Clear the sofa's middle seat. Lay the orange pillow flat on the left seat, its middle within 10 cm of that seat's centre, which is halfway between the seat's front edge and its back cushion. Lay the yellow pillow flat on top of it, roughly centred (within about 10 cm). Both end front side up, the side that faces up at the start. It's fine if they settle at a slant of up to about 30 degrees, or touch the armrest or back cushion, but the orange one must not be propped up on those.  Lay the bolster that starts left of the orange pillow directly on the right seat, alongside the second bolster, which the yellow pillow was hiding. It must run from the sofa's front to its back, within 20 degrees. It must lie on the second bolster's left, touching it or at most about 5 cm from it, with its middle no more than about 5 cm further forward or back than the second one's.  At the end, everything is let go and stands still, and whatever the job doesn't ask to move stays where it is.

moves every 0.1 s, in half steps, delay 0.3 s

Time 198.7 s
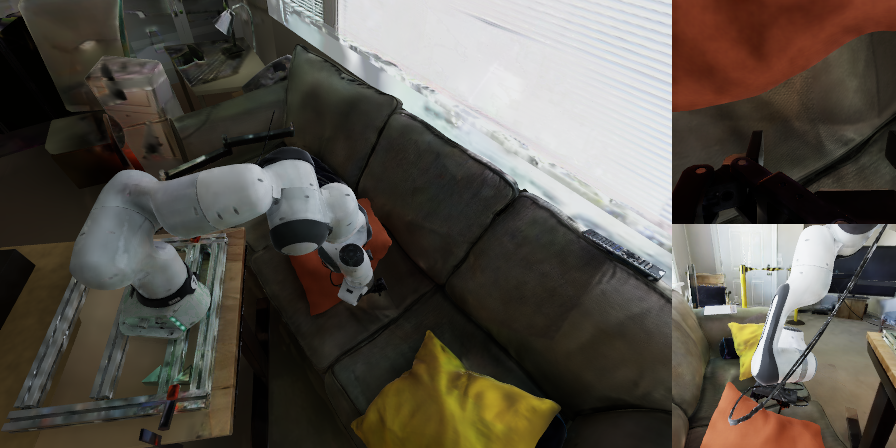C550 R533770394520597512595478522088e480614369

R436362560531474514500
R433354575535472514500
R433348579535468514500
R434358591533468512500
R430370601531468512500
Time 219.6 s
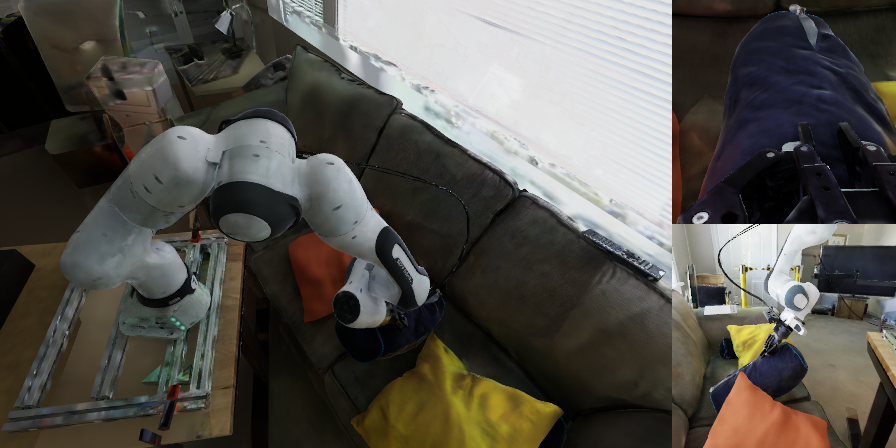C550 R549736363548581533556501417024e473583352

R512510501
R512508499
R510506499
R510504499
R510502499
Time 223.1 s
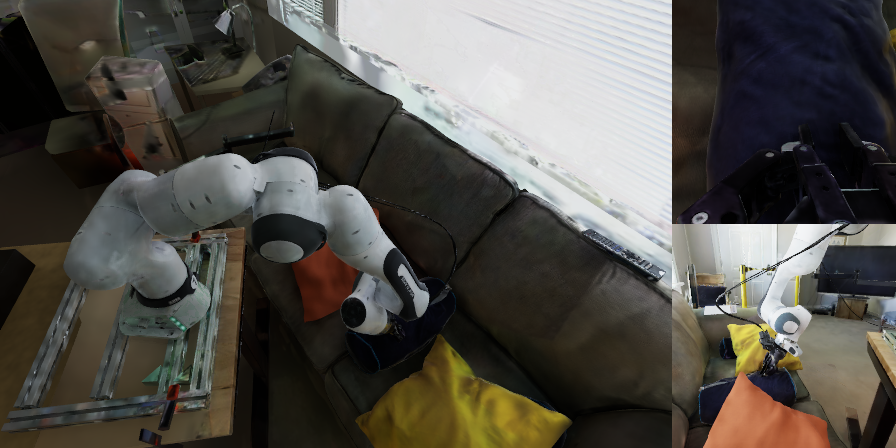C550 R551760362544586525556496417025e481605356

R495518508
R493518509
R493518509
R493518509
R493516509
R493516509
R493516509502500504540
R493516509502500504540
R493516509502500504540
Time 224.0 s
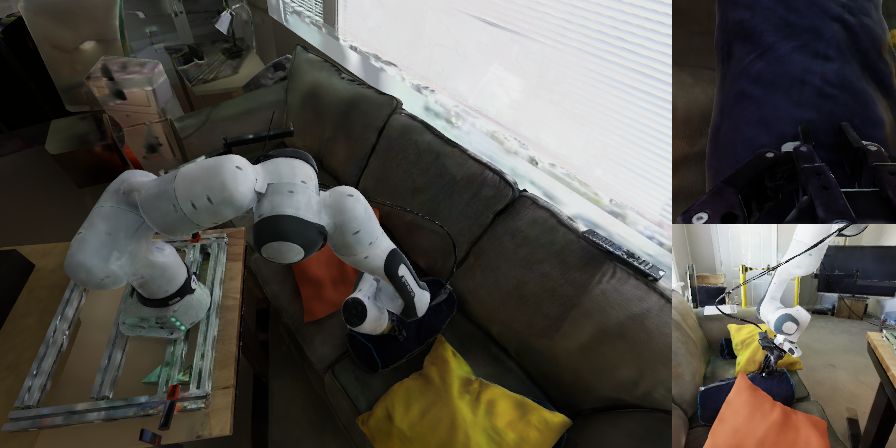C550 R552760362544586525556496417025e481606357

R491514511502500504540
R491510511502500504540
R495504508502498502538
R498498504500498502529
R500496502500500500521
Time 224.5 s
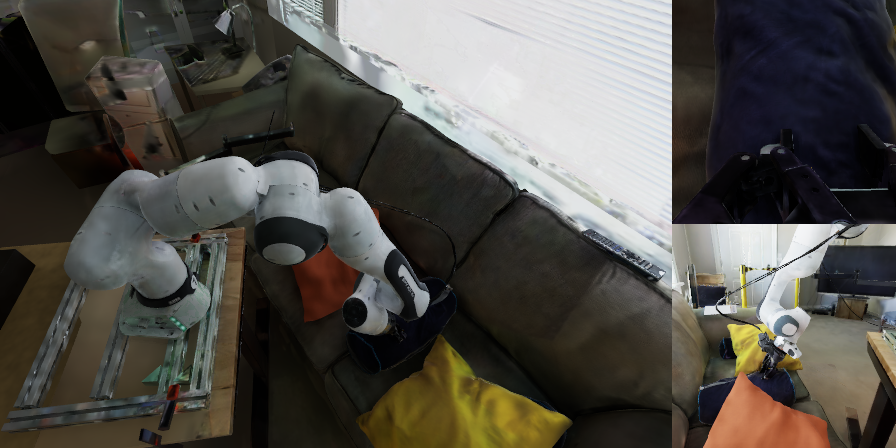C550 R551763363543587525555497417058e481608357

R500494500500500500512
R498496500
R498496500
R498496500
R498496500
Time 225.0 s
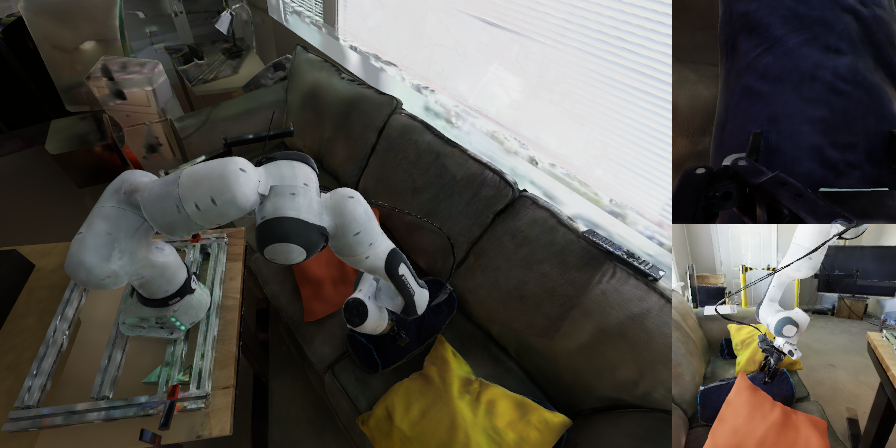C550 R551763363542587525556497417088e481608357

R498496500
R498496500
R498496500
R498496500
R498496500
R498496500
R498496500
R498496500
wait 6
R481460489
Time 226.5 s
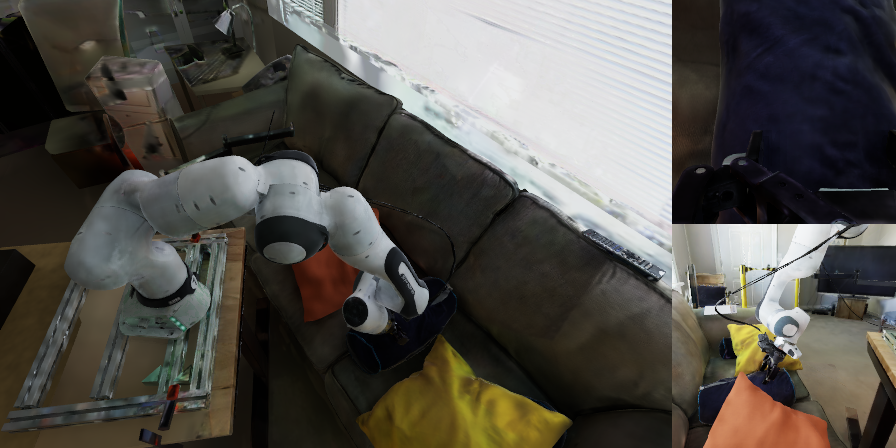C550 R551763363542587525556497417088e480605357

R463418478500498500500
R455378481498484502500
R453350487498472504500
R462352500496460506500
R469366514497454508500
R474390526497452510500
R476412536495452514500
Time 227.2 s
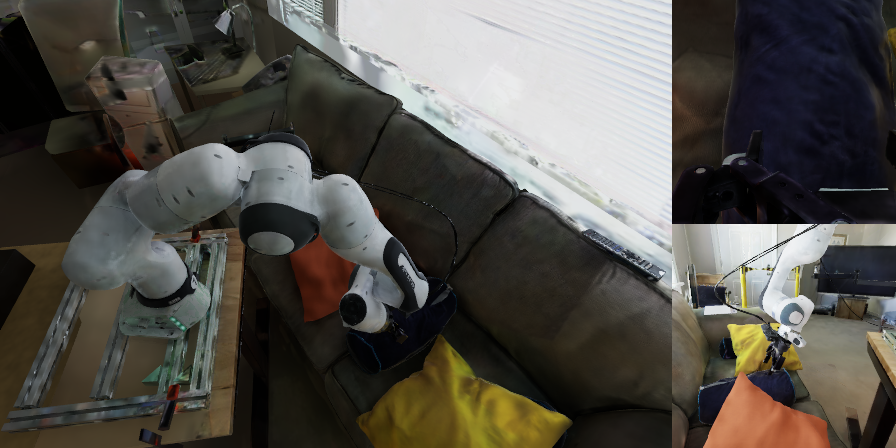C550 R546746360538588528564497424088e476592354

R479426541497452514500
R483436543497450516500
R487438539495450516500
R490440535493452516500
R494444532495452512500
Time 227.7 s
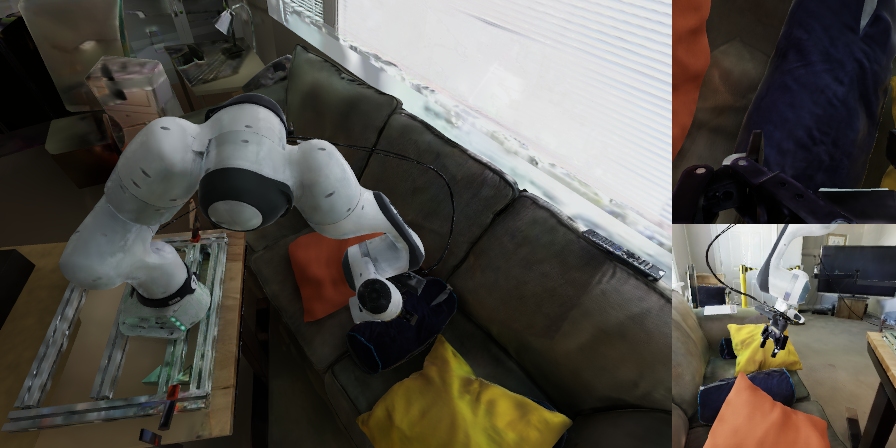C550 R545728365523591534586497449088e468576354

R496448528495450510500
R500456524498450506500
R505464520498450504500
R511470517500448500500
R513474515502446498500
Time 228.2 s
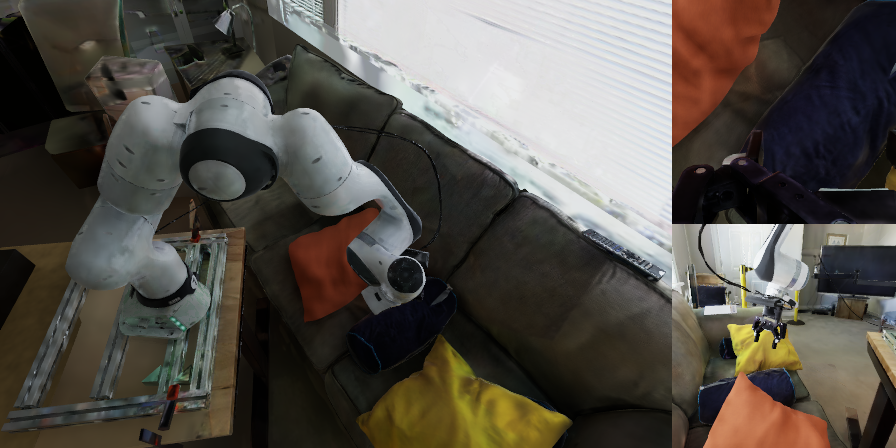C550 R544717371507593536598501479088e464570359

R513478513502444496500
R515480513504444494500
R515482511504444494500
R515482509503444492500
R514484507505444492500
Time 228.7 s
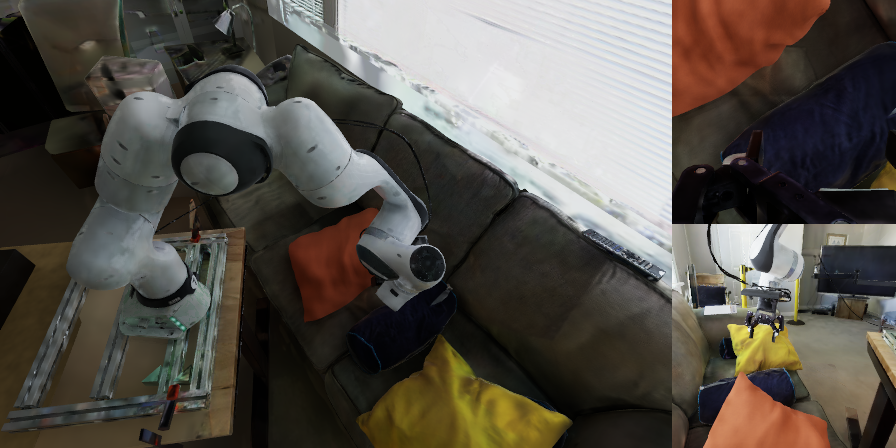C550 R545711374498593538599498510088e463568359

R515484509505444492500
R515486509507444491500
R517488511507446491500
R517492511507446491500
R517496509509446491500
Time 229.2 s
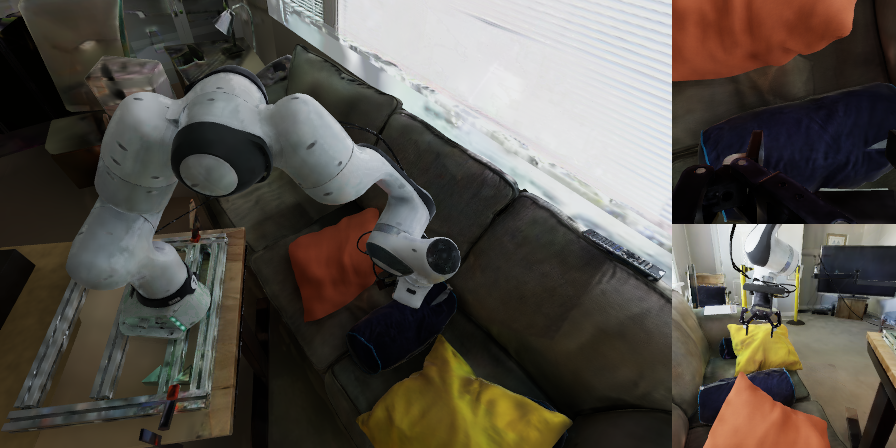C550 R546707376492592538590490542088e463568358

R517500509509446489500
R519504509509446489500
R517508509511446487500
R517510509511446487500
R517512509513448485500
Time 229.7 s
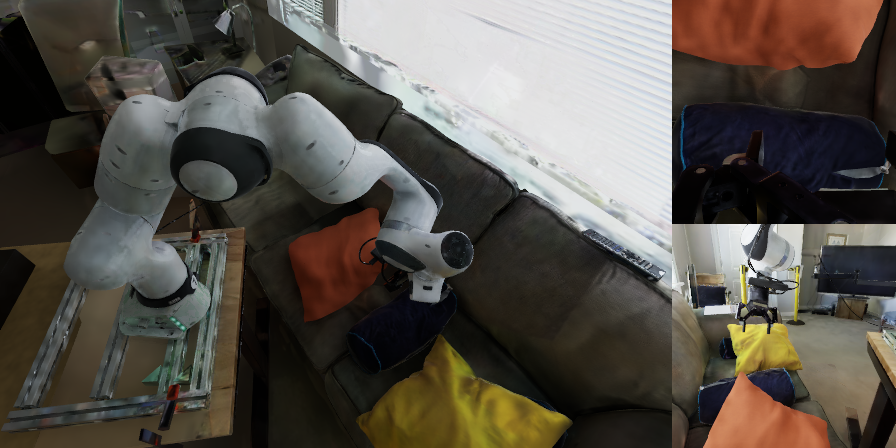C550 R548703378488591539571480568088e463569357

R516514507513448485500
R514518507515450483500
R514520505515450483500
R512522505517452481500
R512524505519452481500
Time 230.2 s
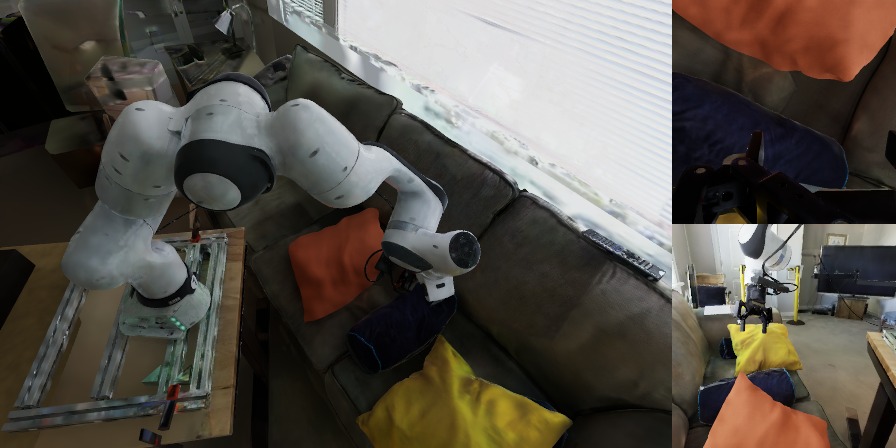C550 R549703380486590542544467584088e464570354

R512528505521454479500
R512532507523454478500
R512536507525458476500
R513538509527460476500
R515540509530462474500
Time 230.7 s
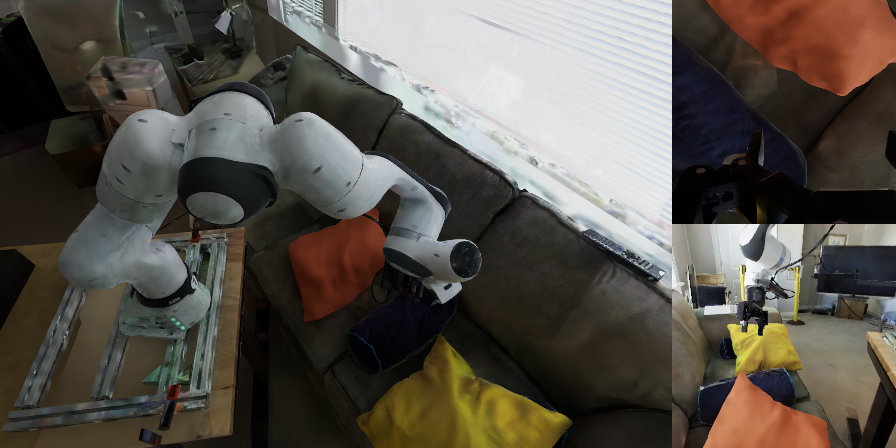C550 R549705381486587547513454588088e466573350

R517542511532464474500
R517542511534466474500
R517544513534466474500
R517542515534466474500
R517542515536466474500
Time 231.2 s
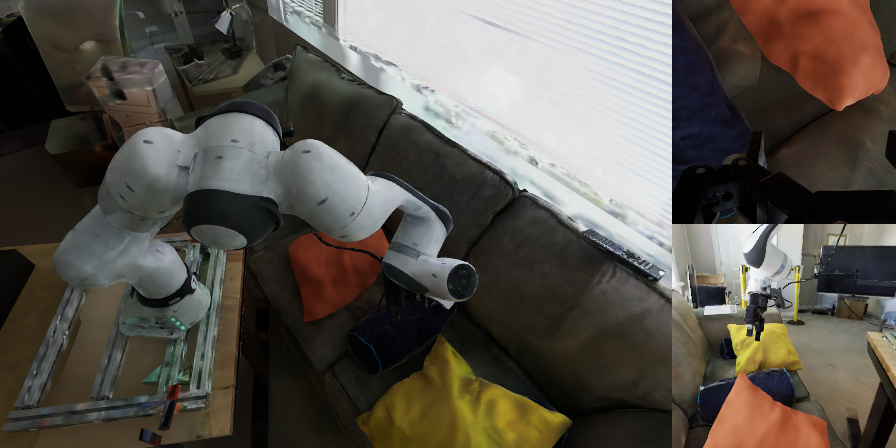C550 R549709382486581557483442579088e468578343

R515540515536466474500
R515540513536466474500
R515540513534468476500
R515538511531470478500
R515536511527474482500
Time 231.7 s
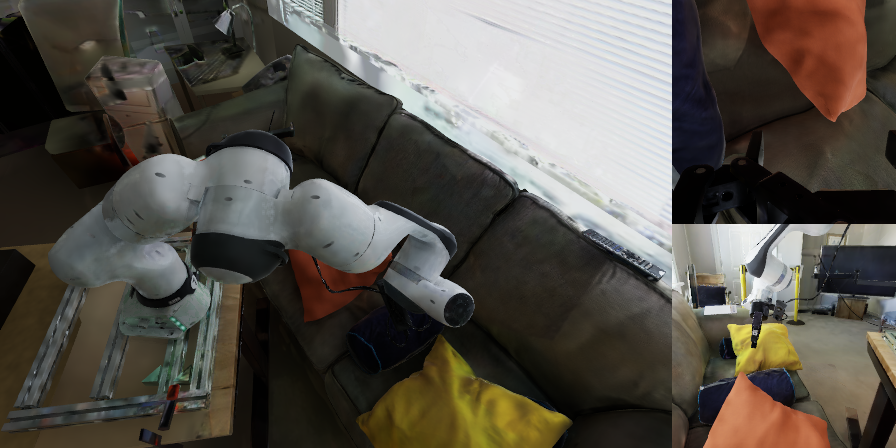C550 R548715383486572567456434561088e471586335

R513534509525474482500
R510536505523474484500
R506538504523474484500
R506534500517480489500
R504530498512488493500
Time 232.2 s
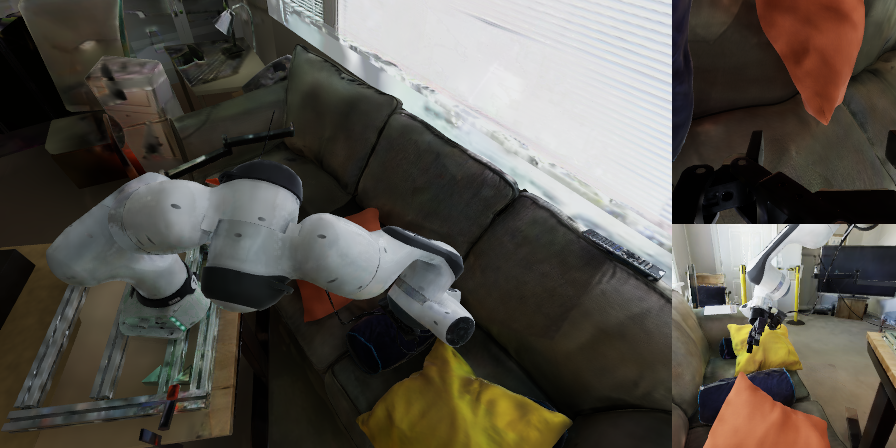C550 R549718385483563575438433542088e473594330

R504526498506492498500
R500520498504494500500
R500518498
R498520498
R498520498
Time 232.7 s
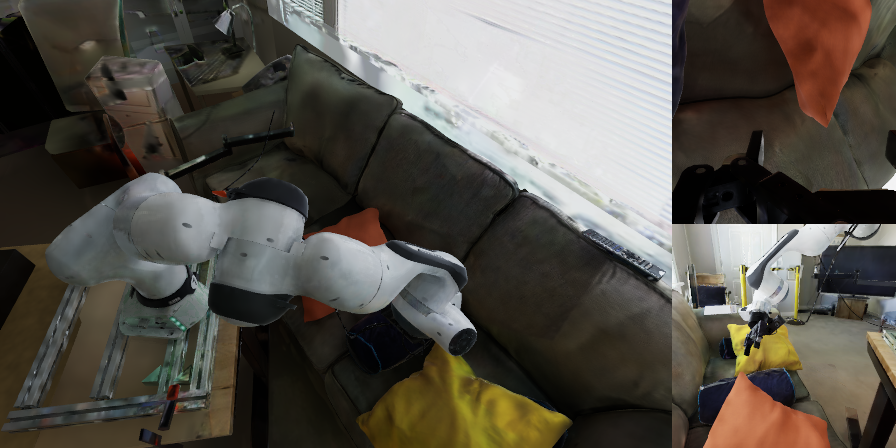C550 R550720385482559578432435534088e474600328

R500518498
R500512500
R500504500
hold
R500496500
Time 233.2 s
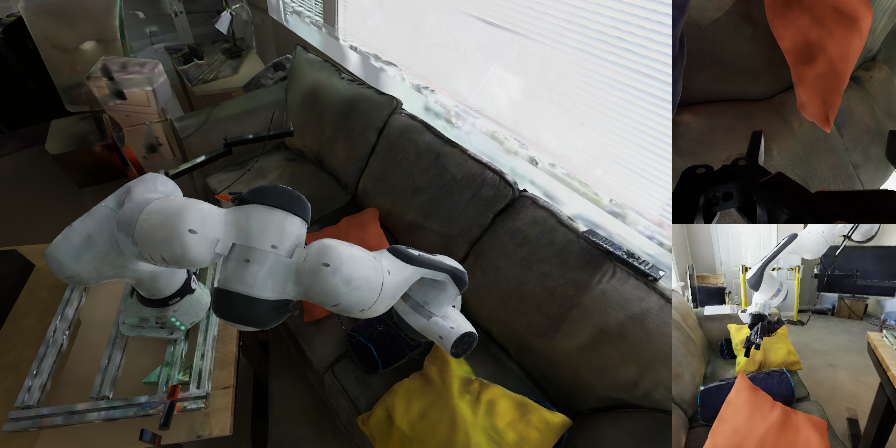C550 R550722385480558579432434531088e474603328

R500496500
hold
R496498500
R496498500
R496498498
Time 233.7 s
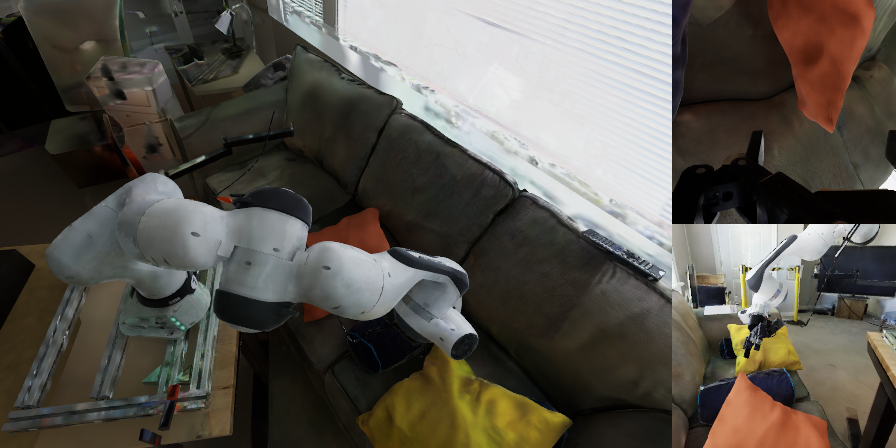C550 R551723385480558579432434531088e475604327

R496498496
R496498496
R496498496
R496500496
R496500498
R494500500
R496500502
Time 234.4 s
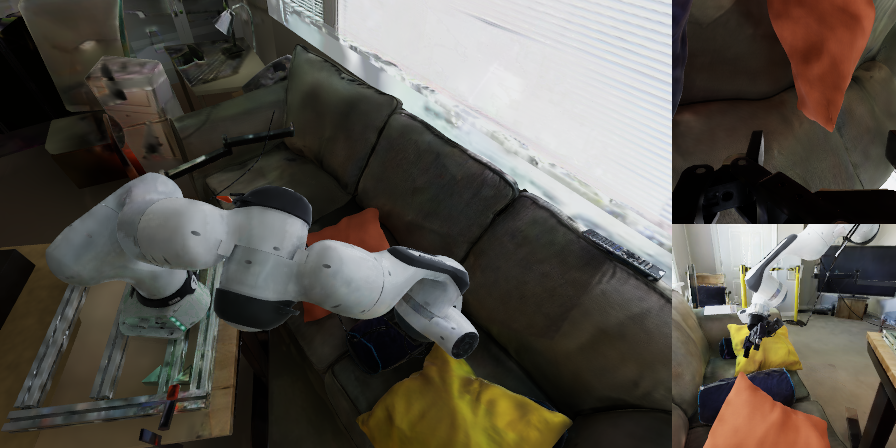C550 R551722385480558579431434531088e475604328

hold
hold
hold
hold
hold
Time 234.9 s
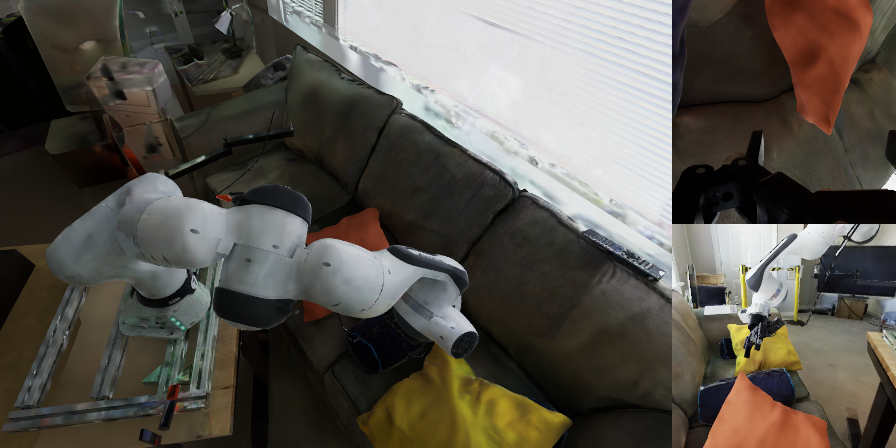C550 R550722385479558578432434531088e475603328

R492512525
R481526551
R476534566
R477538578
R485534575
R494524561504506498500
R499522550504506498500
